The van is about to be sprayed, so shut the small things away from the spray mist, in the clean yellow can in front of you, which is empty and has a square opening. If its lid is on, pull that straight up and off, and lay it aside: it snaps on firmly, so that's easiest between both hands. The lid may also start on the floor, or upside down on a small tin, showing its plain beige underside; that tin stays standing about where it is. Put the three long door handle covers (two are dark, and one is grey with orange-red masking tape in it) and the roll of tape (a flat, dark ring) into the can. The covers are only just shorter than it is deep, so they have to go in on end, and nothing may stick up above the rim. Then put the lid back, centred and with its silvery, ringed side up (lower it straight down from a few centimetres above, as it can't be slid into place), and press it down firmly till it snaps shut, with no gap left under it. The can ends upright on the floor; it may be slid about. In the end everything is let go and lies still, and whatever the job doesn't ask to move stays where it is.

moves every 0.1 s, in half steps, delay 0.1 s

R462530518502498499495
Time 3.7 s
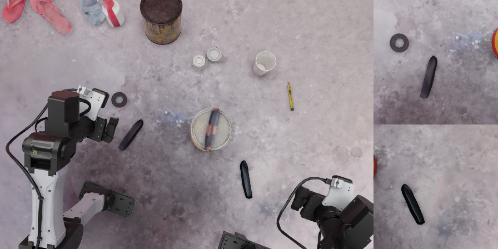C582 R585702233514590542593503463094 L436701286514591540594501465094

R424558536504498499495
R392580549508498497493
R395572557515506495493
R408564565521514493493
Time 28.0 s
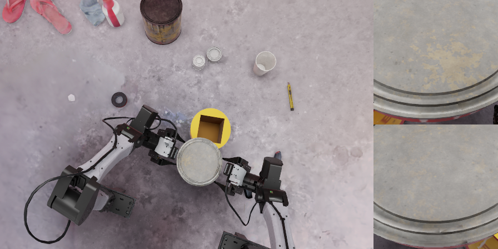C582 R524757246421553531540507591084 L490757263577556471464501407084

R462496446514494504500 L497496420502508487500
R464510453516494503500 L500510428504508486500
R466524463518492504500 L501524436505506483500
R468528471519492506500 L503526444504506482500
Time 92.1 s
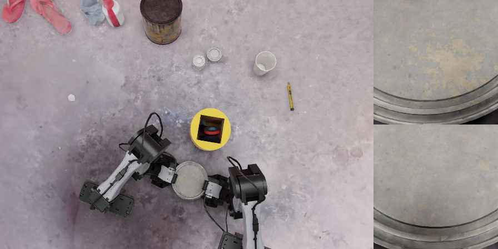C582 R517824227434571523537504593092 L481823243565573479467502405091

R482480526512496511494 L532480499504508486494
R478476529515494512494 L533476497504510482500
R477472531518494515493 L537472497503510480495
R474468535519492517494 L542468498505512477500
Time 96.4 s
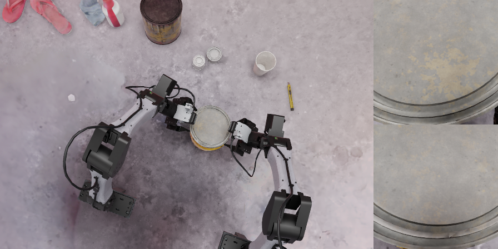C582 R537773280431569524539507592085 L502771296570568477469500405085

R487510505514494516500 L518520485502508487500
R498512505512496511508 L510520492502504493508
R508514504508500506508 L499524498502502499508
R523508500510500505500 L482518504503502501504
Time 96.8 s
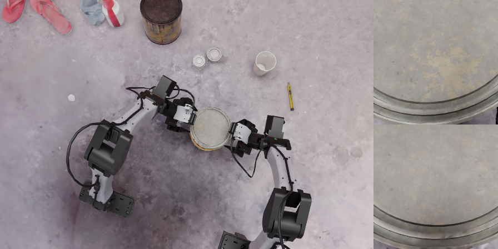C582 R537777280430567524539508592090 L502775296571566477468501405090

R539498490508498506500 L469508507
R548498485508498506500 L457504511
R557498480506500506500 L450504509
R536496483505498507500 L466502499
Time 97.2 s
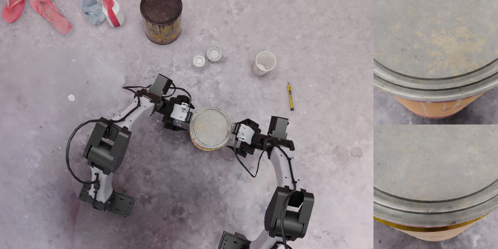C582 R542778280431567526539504592092 L498776299571567479469503405092

R515496484503496508500 L483502489
R502494489501496510500 L498500484497506499500
R499494492501498510500 L503500484497506499500
R500492494501498510500 L504500486
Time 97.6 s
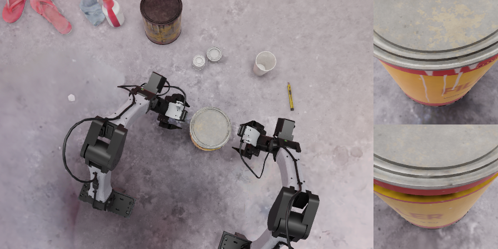C582 R546778279431568526539504592092 L494776300571567479469503405092

R499490496503498509500 L504500486
R497490497503498509500 L504500488
R499492498503500508500 L503498490
R500494500502500506500 L502498495
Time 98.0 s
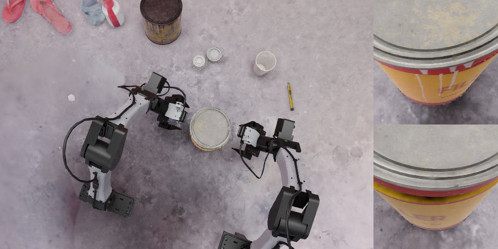C582 R546778278430567526538504593092 L494777299571567478468503405092

L503496497
L504496499
L504496499
L504496499
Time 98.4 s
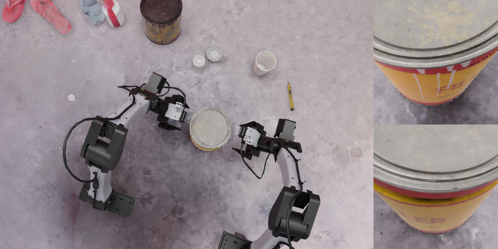C582 R545777278428565526537504593092 L494777299571567477468502405092

L504498499
hold
hold
hold
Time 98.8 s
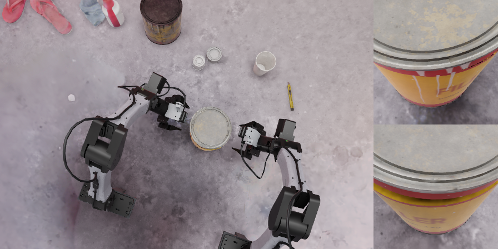C582 R545777278428565526537504593092 L494777299571567477468502405092

R502466499503500514495 L500464500495500485500
R501432497508500529495 L500430500490500472495
R483410506513500536486 L517410494487500464485
R464396519518500538488 L532396495488498462486
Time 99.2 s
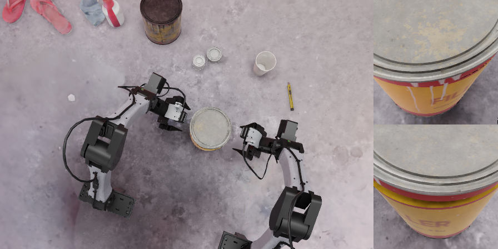C582 R545774277424559527538507592085 L495774297575561473467500406086

R432414530518498526481 L560414489496498470481
R410432540514498516487 L581430484501498478486
R419466540515498507490 L576466486505498485489
R441498532512502504500 L555500489506496492500
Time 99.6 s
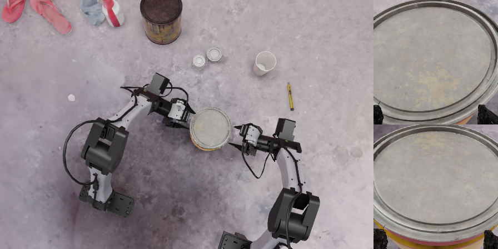C582 R537768280417549527536509593064 L504768294581550469466498406063

R477520525511506502500 L526522508506492494500
R495532523509506501500 L509536520506492494500
R500540517506504500500 L501544521506492498500
R499546509502504499500 L496554512503494501500
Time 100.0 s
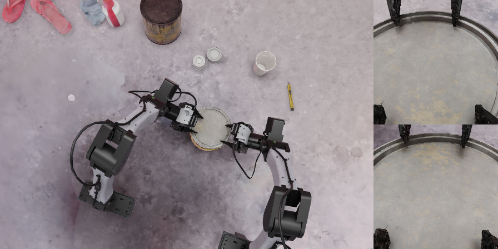C582 R531772282416547528536507593061 L509771291582548469465499406060

R504550494495504491500 L483556506502492512500
R511566483486506484500 L472574504501490525500
R516582473477508476500 L461592499500488536500
R519600464471510472500 L452610496499486545500
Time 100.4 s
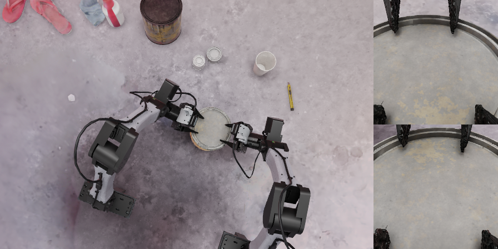C582 R531773282415545529536507593061 L510772291583545468465500406060

R522614456465510466500 L444624492497486552500
R528630448457512462500 L435640489496484561500
R528628448455514463500 L438628488493484558500
R530626447455514463500 L438626488493484558500
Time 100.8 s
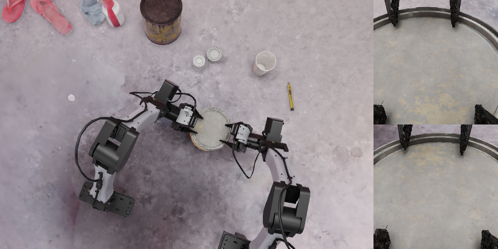C582 R531774282415545529535506593061 L510774291583547469465500406060

R528626448455514463500 L438626488493484558500
R528626448455514463500 L438626488493484558500
R528626448455514463500 L438626488493484558500
R530626447455514463500 L438626488493484558500
R523586462467512472500 L453586493495486544500
R515544476477508478500 L466544499496488531500
R509504488487506488500 L479504506500490517500
R501466502498504494500 L491464512502494506500
R537460491499504496500 L456460526501494504500
R576458481503504497500 L422458545504494501500
R602462476505502496500 L400460559508494499500
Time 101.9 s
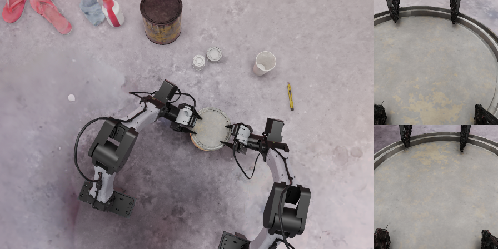C582 R533773280416545528536509593061 L507773291582548468465497406060

R608464474509500497500 L395464557509496497500
R577474471508494497500 L415472535508502497500
R547488466504492499500 L434484513503504497500
R517498471498492501500 L459494498
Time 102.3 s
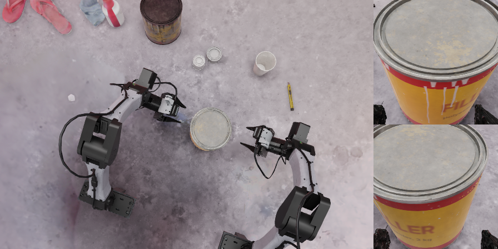C582 R551769279418546534540504591061 L492769302584548474470502405060

R500498481498492501500 L476500492
R495494493500494500500 L488500496
R496494499 L492496501
R496494501 L492496503
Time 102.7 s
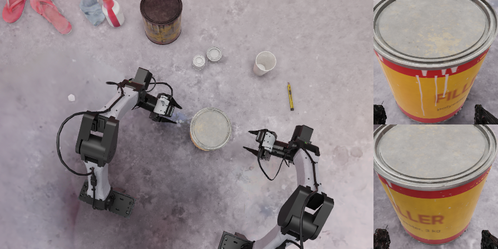C582 R553770275417546531538506592061 L489769300583548472468501405060

R496494501 L493496505
R499496503 L494496506
L496498506
hold
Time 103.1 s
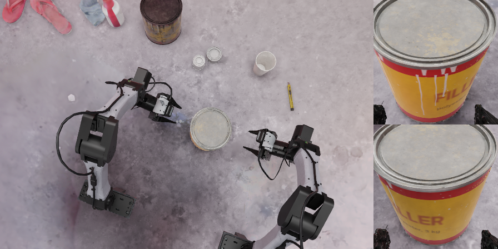C582 R553769275417546531537505593061 L488769301583548472468501405060

hold
hold
hold
hold
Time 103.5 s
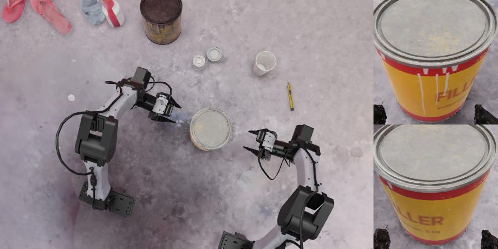C582 R553769275417546531537505593061 L488769301584548472468501405060

hold
hold
hold
hold
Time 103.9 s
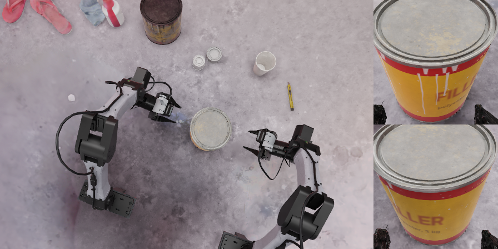C582 R553769275417546531537505593061 L488769301584548472468501405060

hold
hold
hold
hold
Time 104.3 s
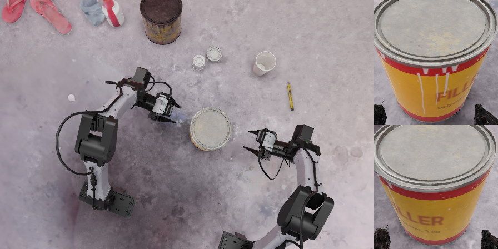C582 R553769275417546531537505593061 L488769301584548472468501405060

done
